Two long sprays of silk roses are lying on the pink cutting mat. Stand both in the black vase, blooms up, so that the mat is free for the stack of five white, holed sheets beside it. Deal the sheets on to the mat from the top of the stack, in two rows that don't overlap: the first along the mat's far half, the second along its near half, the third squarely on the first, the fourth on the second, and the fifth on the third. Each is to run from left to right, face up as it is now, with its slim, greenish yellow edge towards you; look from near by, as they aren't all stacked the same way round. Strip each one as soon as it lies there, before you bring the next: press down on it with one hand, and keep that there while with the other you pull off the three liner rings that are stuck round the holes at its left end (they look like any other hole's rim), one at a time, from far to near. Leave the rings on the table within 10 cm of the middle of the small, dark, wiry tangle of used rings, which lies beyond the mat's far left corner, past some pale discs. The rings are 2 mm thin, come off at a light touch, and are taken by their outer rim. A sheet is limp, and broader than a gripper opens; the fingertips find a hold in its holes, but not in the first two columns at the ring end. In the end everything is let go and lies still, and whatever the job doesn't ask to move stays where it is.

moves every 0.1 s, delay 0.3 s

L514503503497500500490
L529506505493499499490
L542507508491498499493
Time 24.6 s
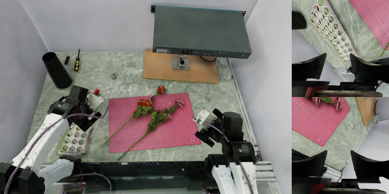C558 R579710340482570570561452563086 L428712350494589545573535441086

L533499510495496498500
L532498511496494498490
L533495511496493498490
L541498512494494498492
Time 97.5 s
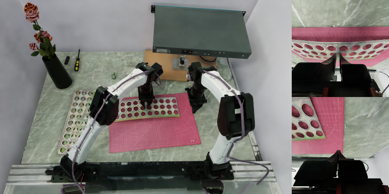C558 R564725365501600499600499509000 L504735379500600500599500510010

L501516501498500501515
L501514501
L501508502
L501502502
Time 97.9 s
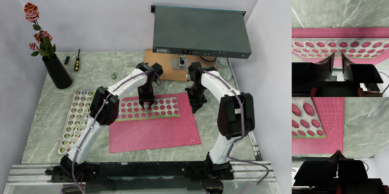C558 R564725365501600499600499509000 L504736379500600499599500510025

L502500501
L502493501501500499500
L502487501502500498500
L501481501503500498500
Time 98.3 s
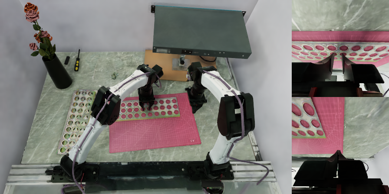C558 R564725365501600499600499509000 L504739379499600498599501510025

L499476500503500497500
L499472500503500497500
L499467500504500496500
L500466499504500496500
L501464500505500496500
R486502504 L486467503504507497506
R472505508 L471470507502513499506
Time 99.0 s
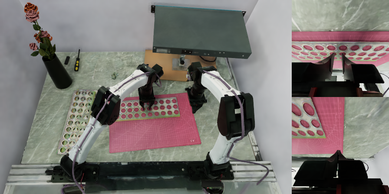C558 R564725365501600499600499509000 L504738379500600499599500510025

R470505509 L468473506501515500505
R461505512 L458476508500518501507
R460504514 L453479506499520502507
R465503515502503500500 L459480502498519502505
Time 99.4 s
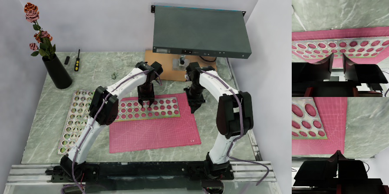C558 R561727365501600498600499509000 L503734381502600502600498504030

R463504514502503500500 L458479501498520502507
R461505513502503500500 L457479502499521502506
R466503512502503500500 L462480500499518501500
R464504512501503500500 L461483498499515501500
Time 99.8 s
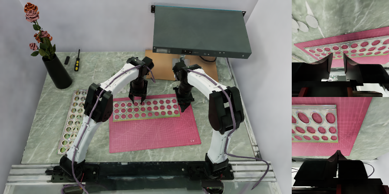C558 R549729368501600498599499511000 L492733385500600500599500489038

R466504511501503500500 L463486497500512501500
R468503511501503500500 L466489495500510501500
R477502506 L476488498501508500500
R481500504 L480489500503505499500
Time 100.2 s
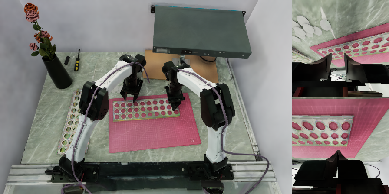C558 R537731372501600499599499510000 L480732386498600497596501473043

R484499504 L482490499503504499500
R483499505 L481491496503502499500
R483501504 L482490498503501499500
R486501502 L484489499504501498500
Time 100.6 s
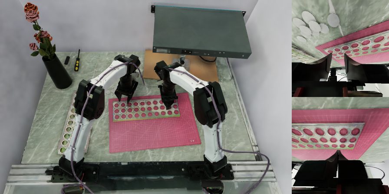C558 R531732374501600499600499509000 L475733386498600495595501468043

R489500502 L487488500503501498500
R490499502 L488489499503501499500
R489499502 L488489499503501499500
R488499502 L487490497
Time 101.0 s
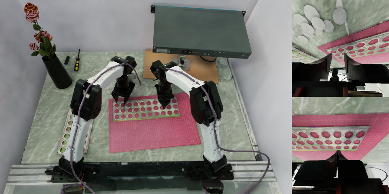C558 R527733375501600499600499509000 L470735385498600495595501468043

R490499501 L488489497
R493499500 L491487498
R495498500 L493486498
R496498501 L494486497
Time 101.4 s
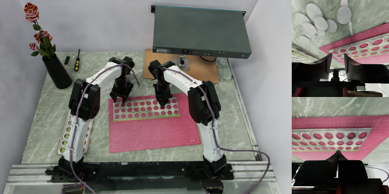C558 R525734376501600499600499509000 L468736385498600495594500467043

R496498501 L494485496
R496498501 L494485496
R497499500 L495486497
R498499500 L496491499
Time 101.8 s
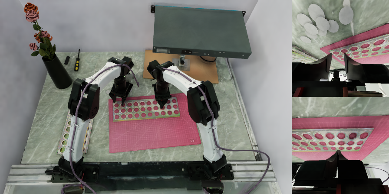C558 R524734376501600499600499508000 L468736385498600496594500467043

L497498498
L498503497
L499505497
L500503499
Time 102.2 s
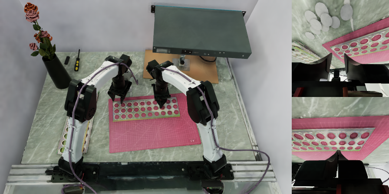C558 R523733376501600499600499508000 L467731386500600500594500467043

L500503500
L500503500
L500503500
L501503500
L501502500
L501502500
L500502500
L500502500
L500502500
L500502500
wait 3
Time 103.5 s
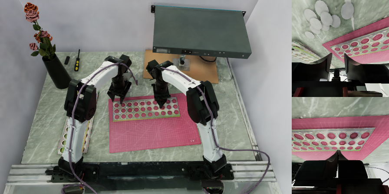C558 R523733376501600499600499508000 L467732385499600499594500467043

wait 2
R499507497 L498505499
R497513495 L496509497
R497514495 L495511496
R497517494 L495512496
R498517495 L496509499
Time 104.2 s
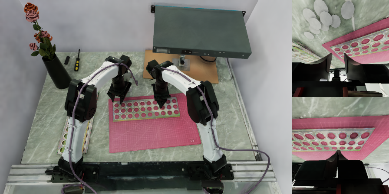C558 R523733376501600499600499508000 L466733385499600498594500467043

R499517496 L497507502
R500518495 L497507501
R500517495 L498507502
R500515495 L498507502
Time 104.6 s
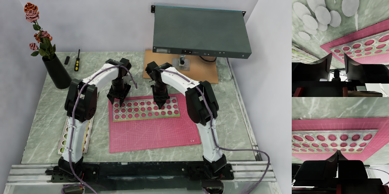C558 R522736375501600500600499508000 L465736383498600496594500467043

R500512496 L498507502
R500510496 L498509501
R501509495 L497508500
R501508494 L497507499
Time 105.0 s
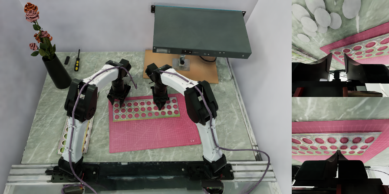C558 R522739375501600500600499508000 L465738383499600497594500467043

R501508494 L497505499
R501506495 L497505499
R500503497 L497505499
R500503497 L497504499
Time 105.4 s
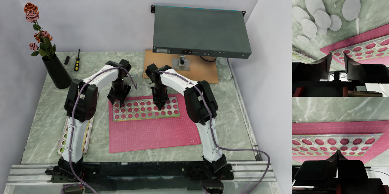C558 R522740375501600500600499508000 L466739384499600498594500467043

R500503497 L497504499
R500503497 L497504499
R500503497 L497504499500500500477
R500503497 L497504499500500500477
R500503497 L497504499500500500483
R500503497 L500504498500500500490
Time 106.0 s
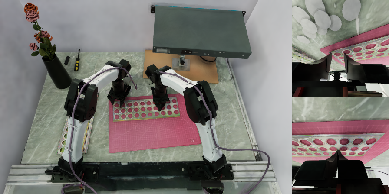C558 R522740375501600500600499508000 L466739384499600498594500467040

R500503497 L499504498500500500490
R500503497 L499504498500500500490
R500503497 L500496498
R500503497 L500488498
R500503497 L500481498
R500503497 L501473499
R500503497 L500467506502499499490
R500503497 L498464512505499499490
R500503497 L494468526510497498490
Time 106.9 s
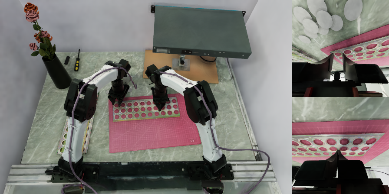C558 R522740375501600500600499508000 L465738384499600498594500467031

R500503497 L490473539515496497490
R500503497 L489477541516496496490
R500503497 L489480546518496496490
R500503497 L491481550520497495490
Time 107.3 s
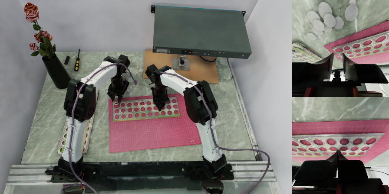C558 R522740375501600500600499508000 L464733387500600500595500468031

R500503497 L493480556522497495490
R500503497 L496482546518498496490
R500503497 L496483548519498496490
R500503497 L495486549519497496490
